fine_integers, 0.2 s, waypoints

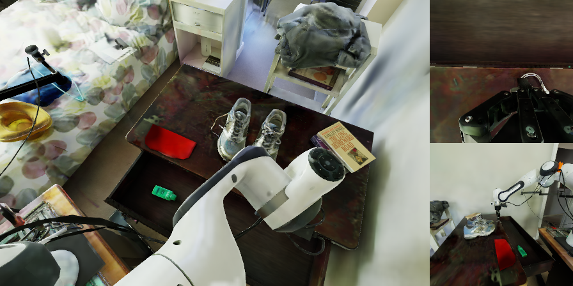R 607 -358 31, -1 1 -100, -29 96 1, 3. Camera 378 -298 709, 35 30 -89, 66 -75 1
60708,-35764,3086,4609,-31032,-176,259

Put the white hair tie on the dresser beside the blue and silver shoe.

61840,-36248,1774,4565,-31097,52,0
